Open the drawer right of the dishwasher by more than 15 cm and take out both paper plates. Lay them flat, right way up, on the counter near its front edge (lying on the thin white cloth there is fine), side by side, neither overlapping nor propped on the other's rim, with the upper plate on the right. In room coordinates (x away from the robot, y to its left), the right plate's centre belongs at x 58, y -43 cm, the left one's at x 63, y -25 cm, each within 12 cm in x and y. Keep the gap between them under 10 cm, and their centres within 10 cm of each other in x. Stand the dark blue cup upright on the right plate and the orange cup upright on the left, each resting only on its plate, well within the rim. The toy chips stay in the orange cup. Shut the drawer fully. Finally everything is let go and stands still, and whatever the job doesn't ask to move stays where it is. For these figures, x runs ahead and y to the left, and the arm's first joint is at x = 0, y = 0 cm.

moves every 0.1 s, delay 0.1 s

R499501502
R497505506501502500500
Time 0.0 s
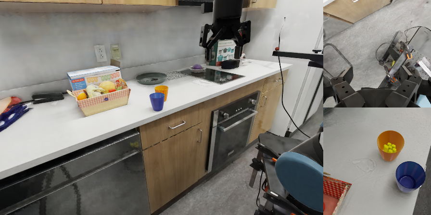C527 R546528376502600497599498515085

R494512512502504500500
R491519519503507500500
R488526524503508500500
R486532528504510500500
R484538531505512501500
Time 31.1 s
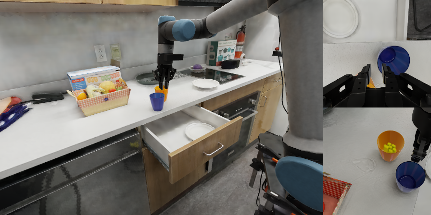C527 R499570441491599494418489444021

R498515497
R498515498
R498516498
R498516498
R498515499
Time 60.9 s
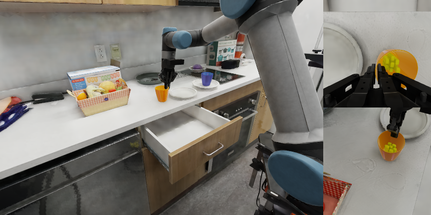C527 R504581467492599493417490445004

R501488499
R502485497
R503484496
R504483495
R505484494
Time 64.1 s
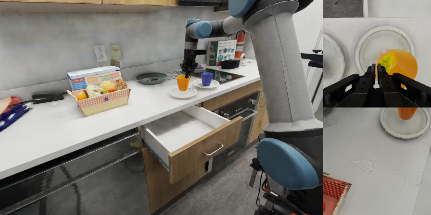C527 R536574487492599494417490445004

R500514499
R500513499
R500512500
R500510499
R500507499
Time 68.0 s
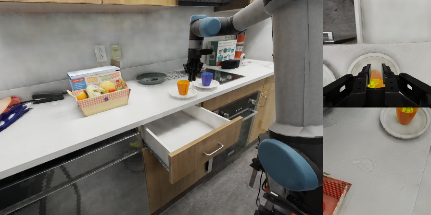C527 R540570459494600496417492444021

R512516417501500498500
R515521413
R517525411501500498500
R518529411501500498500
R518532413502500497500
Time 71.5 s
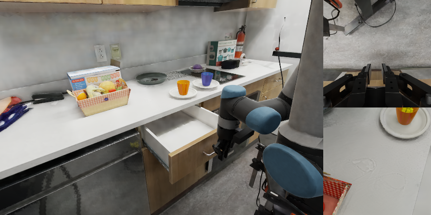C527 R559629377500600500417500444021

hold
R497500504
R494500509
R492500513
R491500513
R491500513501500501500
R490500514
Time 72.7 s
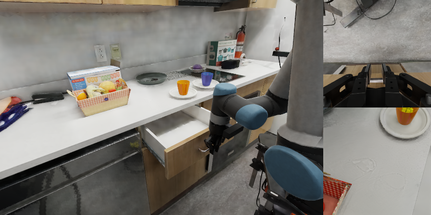C527 R552629387497600504417500444021

R492499511
R492499512502500501500
R491499513502500501500
R489500516503500502500
R489500516503500502500
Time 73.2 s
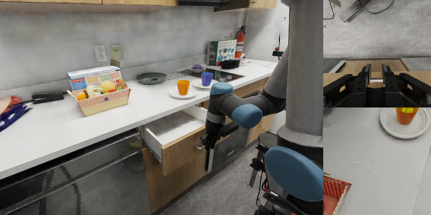C527 R548629392495600507417500444021

R489499516503500502500
R489499516503500502500
R489499516503500502500
R492499511502500502500
R492499512502500502500
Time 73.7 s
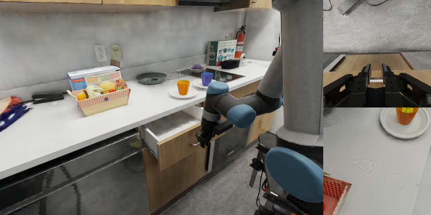C527 R544629398493599511417500444021

R492499513503500502500
R490499516503500502500
R490499516503500502500
R489499516503500502500
R489499516503500502500
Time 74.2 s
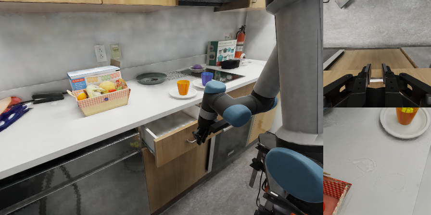C527 R540629404490598514417500444021

R489499516503500502500
R492499512
R492499512503500501500
R491499512503500501500
R489500515503500502500
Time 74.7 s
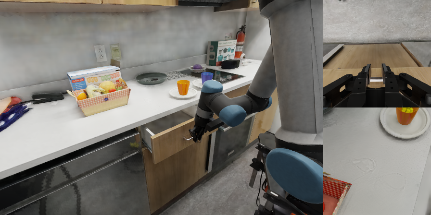C527 R537629409488598518417500444021

R490499516503500502500
R490499516503500502500
R489499516503500502500
R489499516503500502500
R492499512
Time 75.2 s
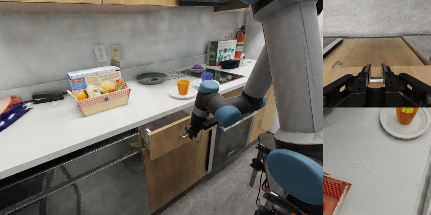C527 R533629415486597521417500444021

R492499511
R491499512502500501500
R489500515
R490500516502500502500
R490499516
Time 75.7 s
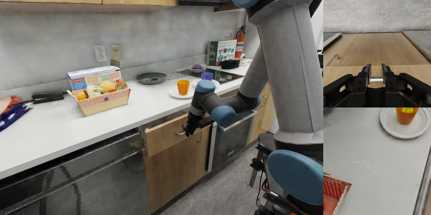C527 R529629420484596524417500444021

R491499514502500502500
R490499514
R490500514503500501500
R489499515
R490499515502500501500
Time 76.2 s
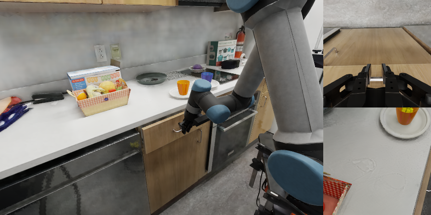C527 R525629426482595526417500444021

R490499516502500502500
R491500514
R493500510
R495499507
R496499506
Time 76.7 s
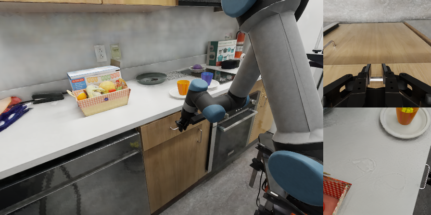C527 R522629431481594528417500444021

R496499506
R496499506
R496499506
R496500506
R496500506
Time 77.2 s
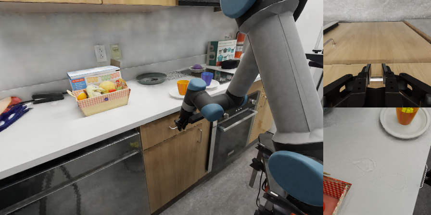C527 R521629433481594528417500444021

R496499505
R496499505
R495499506
R495499507
R500500500500500500500
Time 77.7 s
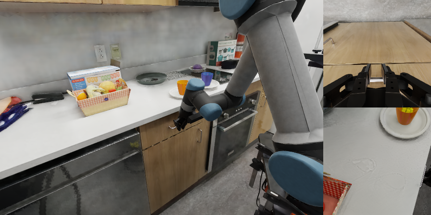C527 R521629433482595527417500444021

R500500500500500500500
R507500491
R504497495
R502497498
R501497499
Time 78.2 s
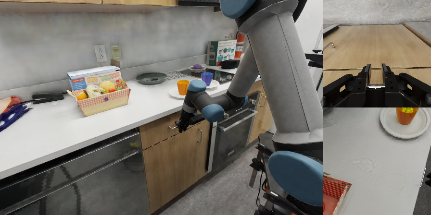C527 R522630431482595526417499444021

R500498501
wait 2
R503498497
R505498493
R505499493
R504496493500500500540
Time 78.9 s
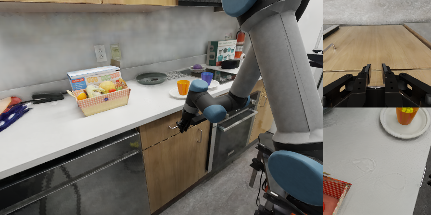C527 R523630429482595526417500444021

R505493493500500500540
R506489492500500500540
R505488493500500500540
R505487493500500500538
R505487493500500500526
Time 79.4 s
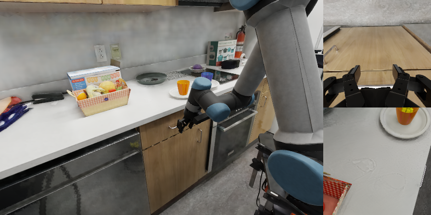C527 R525626426482595526417500444065

R505488493500500500513
R504488493
R503493495
R502497498
hold
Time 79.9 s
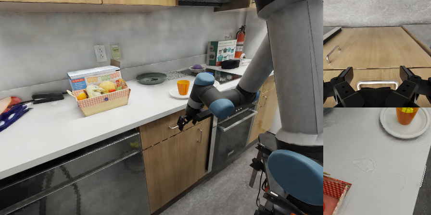C527 R527621424482595527417500444084

hold
hold
hold
hold
hold
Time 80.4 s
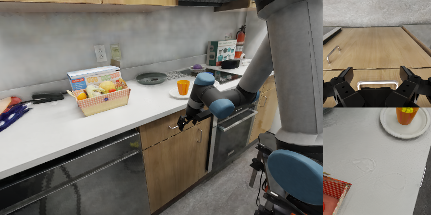C527 R527621424482595526417500444084

hold
hold
hold
hold
hold
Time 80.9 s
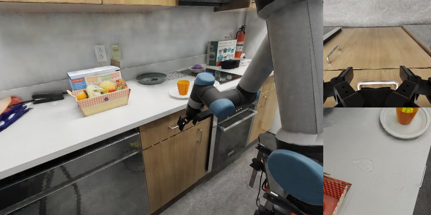C527 R527621424482595526417500444084

hold
hold
hold
